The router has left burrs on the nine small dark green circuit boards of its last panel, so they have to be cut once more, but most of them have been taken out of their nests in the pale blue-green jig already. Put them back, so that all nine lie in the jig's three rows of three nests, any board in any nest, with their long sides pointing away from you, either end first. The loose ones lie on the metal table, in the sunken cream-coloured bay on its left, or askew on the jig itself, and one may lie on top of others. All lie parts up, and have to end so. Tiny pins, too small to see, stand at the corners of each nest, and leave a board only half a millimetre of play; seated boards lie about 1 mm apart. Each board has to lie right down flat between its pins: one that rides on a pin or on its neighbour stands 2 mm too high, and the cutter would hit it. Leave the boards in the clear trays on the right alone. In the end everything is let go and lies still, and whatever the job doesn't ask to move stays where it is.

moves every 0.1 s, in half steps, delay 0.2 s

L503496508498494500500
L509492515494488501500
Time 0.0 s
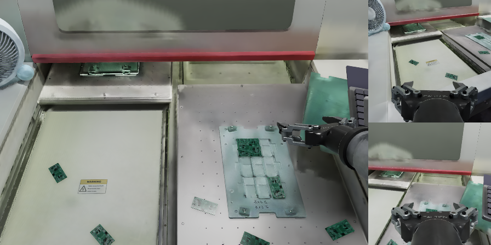C550 R561628360484558580599504516102e637567236 L403667297528557577593502465101e408627154

L527500538487472504460e476478516
L540512558481458507460e446428541
L563528562474454504460
L562540565470446503471e378412646
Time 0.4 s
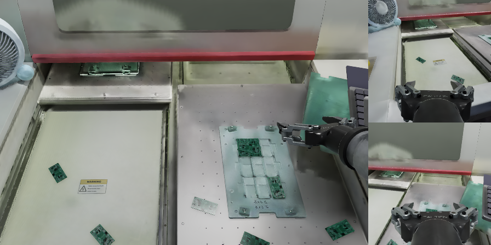C550 R561628360484558580599504516102e637567236 L402667301517561578598501478091e407626155

L566554566463438498483e356450717
L574566565457428495492e354492790
L581582557450418490500e373520846
L591598546443412485500e410532882
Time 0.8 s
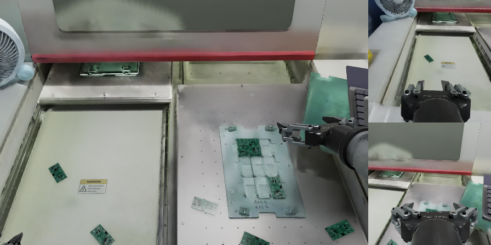C550 R561628360484558580599504516102e637567236 L409669316494569572600500509044e389613176

L594608527436406480500e455524883
L597608512435406476500e505472856
L605606507446426481500e540456789
L584590516468452493500e556460702
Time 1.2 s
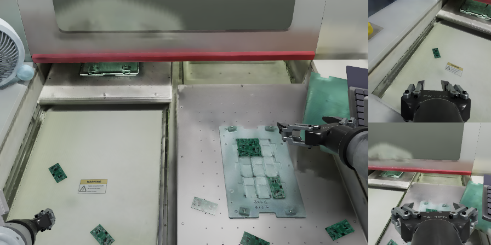C550 R561628360484558580599504516102e637567236 L420681328476583550586494551043e377615220

L578592517490480500500
L585600508
L568582497
L542556495
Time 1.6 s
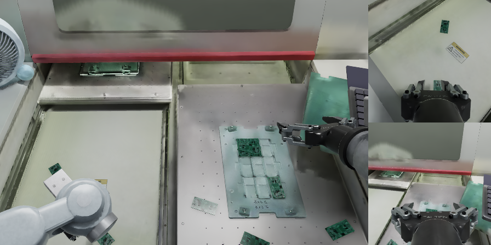C550 R561628360484558580599504516102e637567236 L439700330471592526567500575043e385611261

L516526501
L504510499
Le500490500
Le500490500
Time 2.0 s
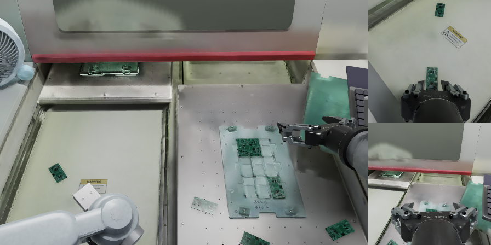C550 R561628360484558580599504516102e637567236 L446710329471592525567501574043e390614270

hold
hold
hold
L499502504
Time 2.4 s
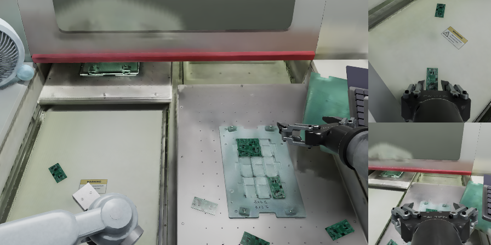C550 R561628360484558580599504516102e637567236 L446710329470592525567501574043e390614270

L495504505
L493506505500502500500
L490508504
L488508502
L490508502
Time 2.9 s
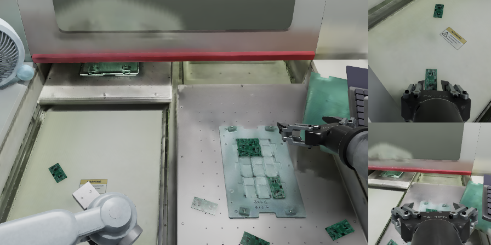C550 R561628360484558580599504516102e637567236 L446711331471592526568501573043e390614270

L490508504500502500500
L490508504
L488508502
L492506501
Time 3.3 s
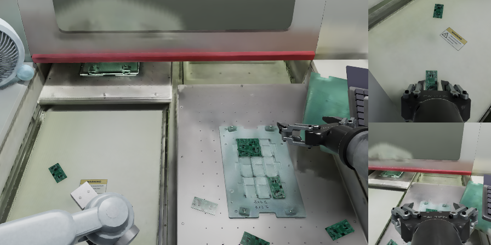C550 R561628360484558580599504516102e637567236 L444712331471592526569501573043e390614269

L494508501e500490500
L498510500e502492502
L498508500
L498510500
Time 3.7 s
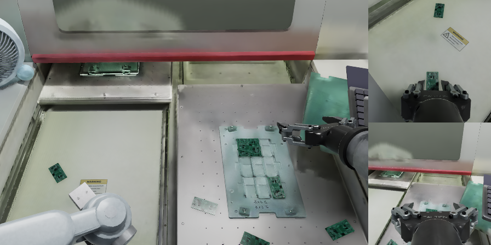C550 R561628360484558580599504516102e637567236 L443713332471592526569501573043e389614269

L498510498
L498508498
L500508500
L500508500
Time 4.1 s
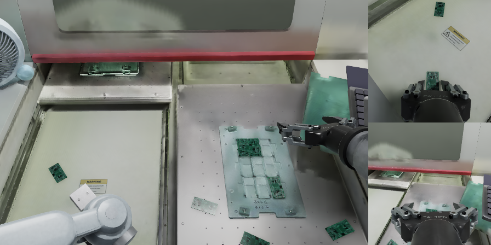C550 R561628360484558580599504516102e637567236 L443715332471592526569501573043e390614269

L498508500
L498508500
L498508498
L500500500
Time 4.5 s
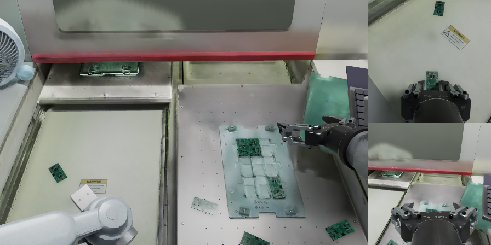C550 R561628360484558580599504516102e637567236 L443716332471592526569500573043e390614270

hold
L500498500
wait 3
L499500496500500500480
L497502496500500500480
L497502496500500500486
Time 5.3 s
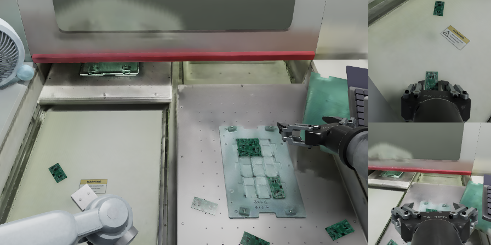C550 R561628360484558580599504516102e637567236 L443716332471592526569501573040e390614270

L498502498500500500491
L500502498500500500491
L500502498500500500491
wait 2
L502488500
L502476502498502500490
L527452516500510500490
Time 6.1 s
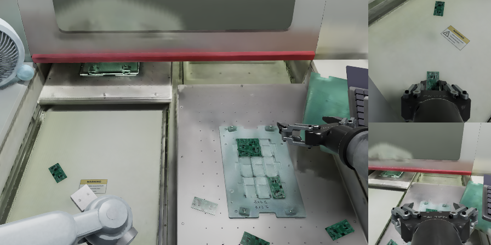C550 R561628360484558580599504516102e637567236 L443716332471592526569501573033e390614270

L550434530502514500490
L581436547502522500490
L597446559502528500490
L604458566502530500490
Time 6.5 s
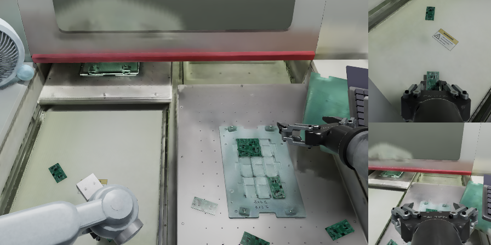C550 R561628360484558580599504516102e637567236 L448708334473592527573501569033e392611272

L605464568502528500490
L607472567502528500490
L611476569502530498490
L611482569502530498490
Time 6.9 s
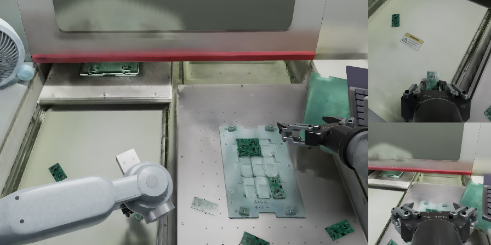C550 R561628360484558580599504516102e637567236 L469700345479592532586502552033e403608285

L609486571502530500490
L611494567500530500490
L609496569502530500490e578526542
L609500569502530498490e579534537
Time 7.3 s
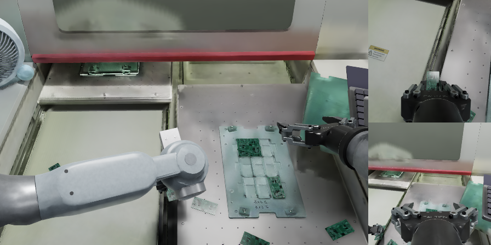C550 R561628360484558580599504516102e637567236 L492697358487592537595501530033e419607296

L611506567500528498490
L580508554502520500490
L551512536502512498490
L519514519e515534506
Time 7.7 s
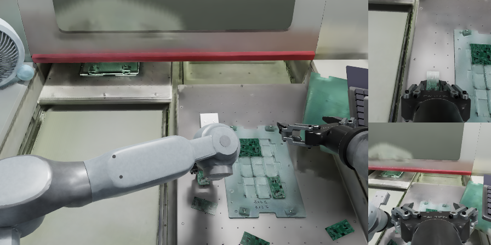C550 R561628360484558580599504516102e637567236 L514698370496592539600501507033e435611304

L505512507e507536503
L504508499
L501502504
hold
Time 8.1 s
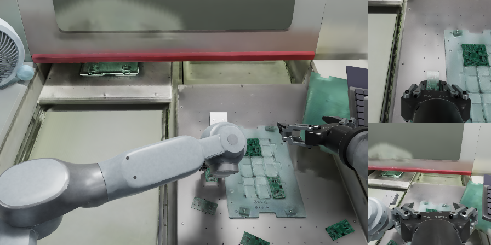C550 R561628360484558580599504516102e637567236 L521701375499592539600500501033e440616306

hold
hold
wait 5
L500498500500500500514
L500498500500500500513
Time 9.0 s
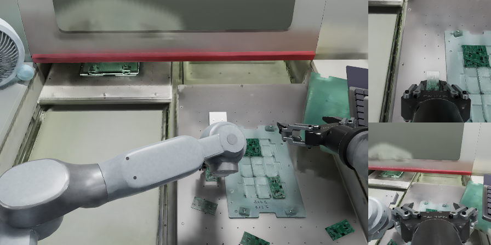C550 R561628360484558580599504516102e637567236 L521701375499592539600500502033e440617306

L500496500500500500510
L500494500
L490488500500498502500
L482480499e487504496
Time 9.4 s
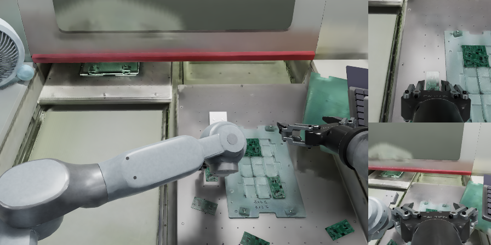C550 R561628360484558580599504516102e637567236 L521701375499592539600500502044e440617305

L440474502502490500500e451502486
L399476503502482500500
L369484504504478501500
L368488502506480499500
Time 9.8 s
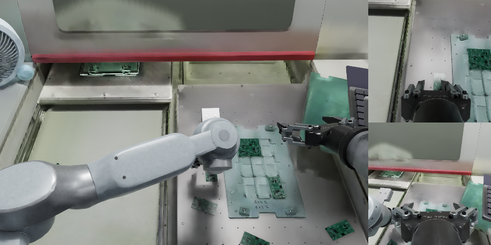C550 R561628360484558580599504516102e637567236 L516698375498592540600500505044e436617304

L360496501504480501500
L360500501504480501500
L362504501504478501500
L360508501504478501500e430488447
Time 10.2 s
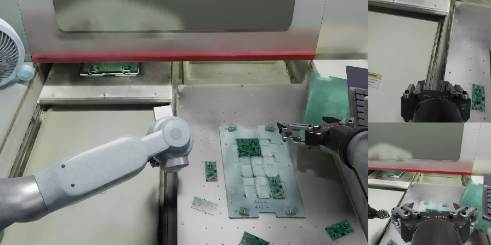C550 R561628360484558580599504516102e637567236 L484696377490590542597500522044e416616295

L360510501504478501500e438488447
L358510501505478503500
L358514501503478504500
L361518503502478502500
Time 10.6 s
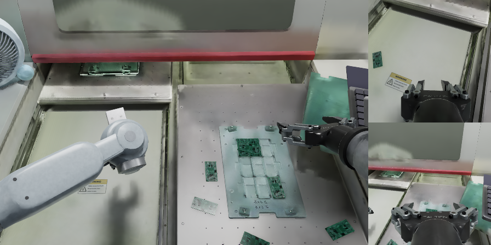C550 R561628360484558580599504516102e637567236 L455697378482589543593500538044e403615284

L357524504504478501500
L356526502504478501500
L358532499503478504500
L358536501503476504500
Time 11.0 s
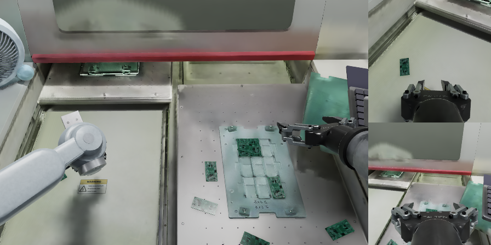C550 R561628360484558580599504516102e637567236 L427700379475587542586500551044e394616275

L396538499500482502500
L433536499500488502500
L474520500
L489508498
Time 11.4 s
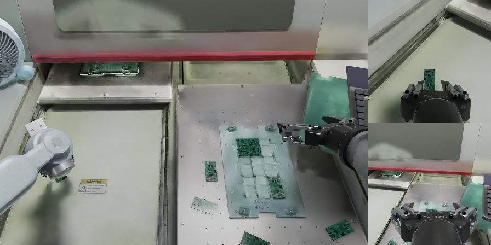C550 R561628360484558580599504516102e637567236 L403707380468586540578501562044e390618270

hold
hold
L497514505
L493528509
L489534506
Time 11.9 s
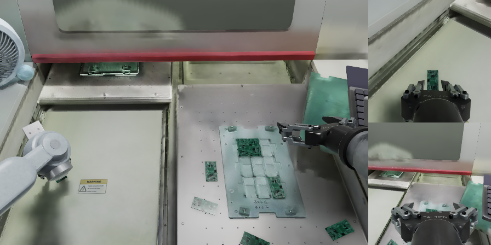C550 R561628360484558580599504516102e637567236 L401709380467586539578501563044e390619270

L489528508
L491520508
L494516503
L496508501
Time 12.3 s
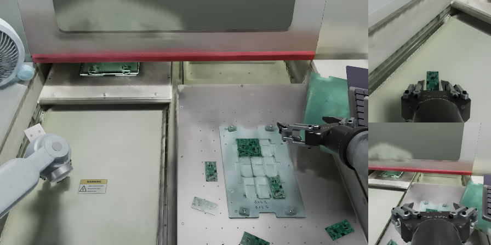C550 R561628360484558580599504516102e637567236 L400714382467586540577500563044e391620271

L500504498e500490502
L502504498500502500479e500490502
L500502498500502500479
L502502498498500500485
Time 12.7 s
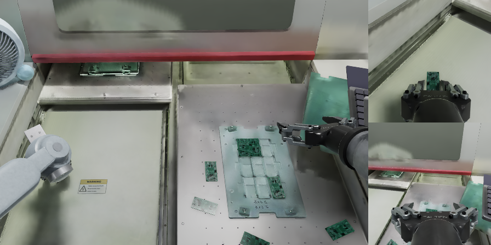C550 R561628360484558580599504516102e637567236 L399716382467586540578501563041e392620272

L500502498498500500491
L500502498500500500491
L500502498500500500491
hold
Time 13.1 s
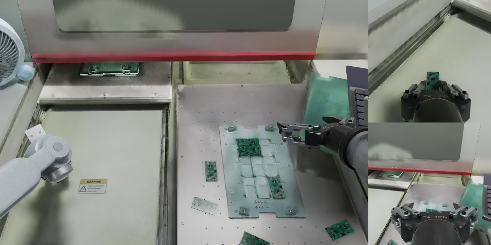C550 R561628360484558580599504516102e637567236 L399715382467586539578501563032e392620272

hold
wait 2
L504488499
L506476501
L538452510502508500490
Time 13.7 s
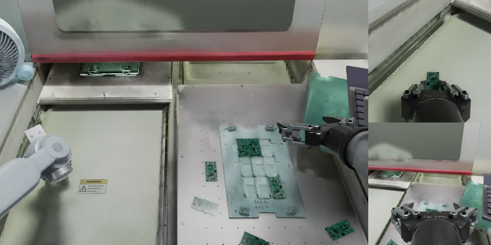C550 R561628360484558580599504516102e637567236 L399715382467586539578501563032e392619272

L565434515502512500490
L603434523502518498490
L624444528502522498490
L634458526502522500490
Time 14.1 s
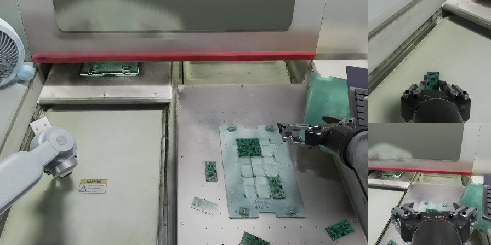C550 R561628360484558580599504516102e637567236 L408707383469586540581502559032e393617274

L636462528504522499490
L640470527502524500490
L638472528502524500490
L638478528502524500490
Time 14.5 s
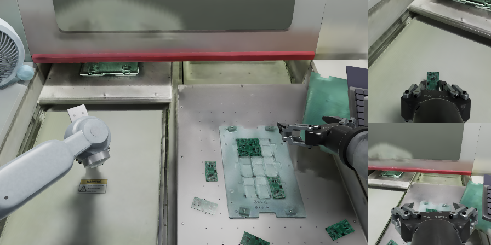C550 R561628360484558580599504516102e637567236 L431701387475586544588501547032e399614281

L632480527502522500490
L635484528502522500490
L635484528502522500490
L635488530504522497490e572512543
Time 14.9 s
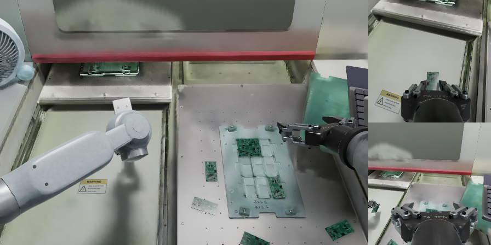C550 R561628360484558580599504516102e637567236 L459698391483586548595502531032e410613291

L635492530504522497490e576516540
L634502526502522498490
L636502528502522500490
L597506522502514500490
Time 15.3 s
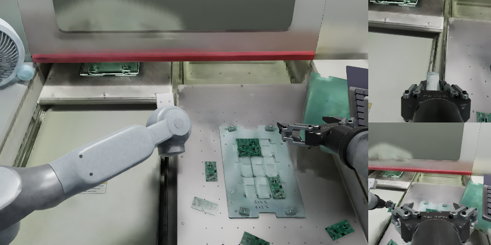C550 R561628360484558580599504516102e637567236 L491697396493586551599501512032e426615300

L562508518502508500490
L520510513
L507510507
L499508504
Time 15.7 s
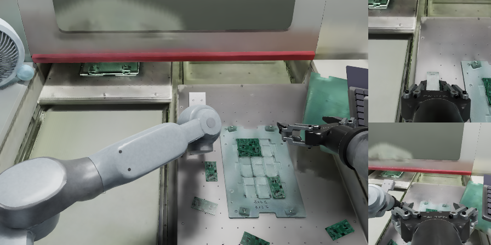C550 R561628360484558580599504516102e637567236 L509699399498586551600501502032e439617305

L501504504
L503500504
L501498504
L501496504
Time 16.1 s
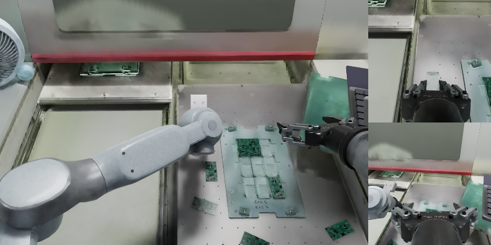C550 R561628360484558580599504516102e637567236 L509701399498586551600501502032e440618306

L501496504
L501496504
L501496504
L502498502
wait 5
R500508500492490499500 L500498500500500500514
R500516498483482497500 L500498500500500500513
R511526502472470492500 L500496500500500500510
R511538502463458488500 L500494500
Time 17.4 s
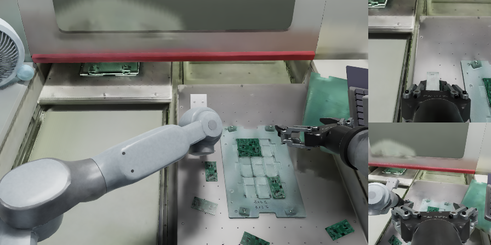C550 R560630360480562576598504522102e636567237 L509701400498585552600501502038e440618306

R518538509461456482500e422414541 L498484498498502500500
R514534510464456480500e365370555 L497476496
R523540506462454470500e348384574 L479450483498506498500
R527544506462452466500e366434597 L466434465494514499500
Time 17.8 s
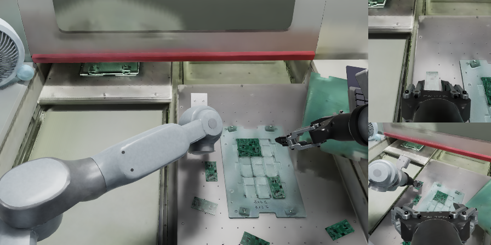C550 R559638358466580550586505550102e629560244 L509699399498586551600501501044e439616305

R523546506465450463500e376468606 L442428447490522502540e417438465
R520544511472452464500 L435438426486530502540e409434454
R514542510478454463500 L418454412483534505540
R512542508481454461500e379504577 L415462407483536505526
